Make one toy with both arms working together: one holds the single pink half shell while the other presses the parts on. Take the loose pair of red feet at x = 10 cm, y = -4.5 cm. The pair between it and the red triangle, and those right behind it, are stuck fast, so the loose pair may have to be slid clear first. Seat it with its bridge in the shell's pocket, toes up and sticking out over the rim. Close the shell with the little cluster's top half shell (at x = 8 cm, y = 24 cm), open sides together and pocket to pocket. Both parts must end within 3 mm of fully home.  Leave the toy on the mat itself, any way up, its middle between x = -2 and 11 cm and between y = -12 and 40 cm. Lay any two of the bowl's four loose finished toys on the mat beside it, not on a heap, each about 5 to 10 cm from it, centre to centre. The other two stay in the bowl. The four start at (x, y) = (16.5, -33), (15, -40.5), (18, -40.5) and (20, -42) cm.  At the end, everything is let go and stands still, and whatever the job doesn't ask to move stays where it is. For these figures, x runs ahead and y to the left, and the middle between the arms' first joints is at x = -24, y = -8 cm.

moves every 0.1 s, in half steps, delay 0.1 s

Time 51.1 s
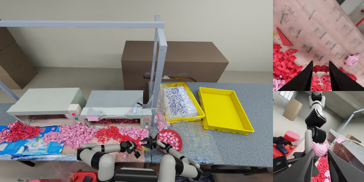C545 R502758348402483487499443582027e589735293 L483806350498600502425500434031e409715314

L504388500481464441500
L502398494479456431500
L501416476473458431500
L509416476475458429500
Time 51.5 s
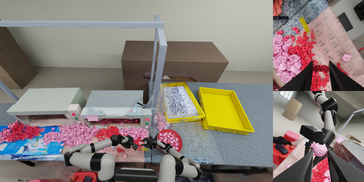C545 R503759348402483488500443582027e589735293 L486783350539592494447517417031e399703305

L507410486477456429500e475432445
L507408486475458429500e484436453
L504408492475456429500
L506412500479456433500
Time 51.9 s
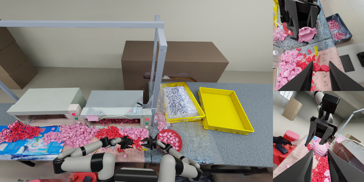C545 R503759348402483488500443582027e589735293 L491763346581558497482519403031e393693294

L518422491475458433500
L536460494484474459500
L548492504493490484500
L540506506
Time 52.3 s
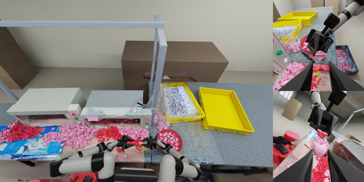C545 R503759348402483488500443582027e589735293 L495751346596527512510508401031e393691291

L530502503e509514522
L512502501e509498514
L502500508
L499494512506498500500
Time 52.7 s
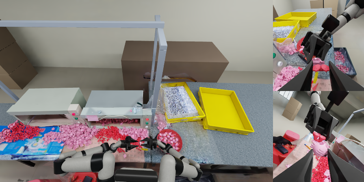C545 R503759348402483488500443582027e589735293 L500752345596526511510506401031e394695294

L498500508
L496500506
L496500506
L498500504
